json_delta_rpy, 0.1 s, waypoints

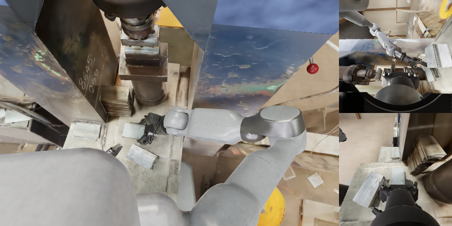R 367 -28 56, 12 53 -84, 97 -23 0, 79. L 268 29 245, 61 -79 1, 0 -1 -100, 44. Camera 73 -137 1192, 31 -3 -95, -9 -100 0

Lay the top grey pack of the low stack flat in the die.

{"right": {"position": {"x": 4.4, "y": 6.2, "z": -4.9}, "rotation": {"roll": 0.4, "pitch": -0.6, "yaw": -0.4}}, "left": {"position": {"x": 0.7, "y": -0.6, "z": 0.1}, "rotation": {"roll": 0.0, "pitch": -0.6, "yaw": 0.3}}}
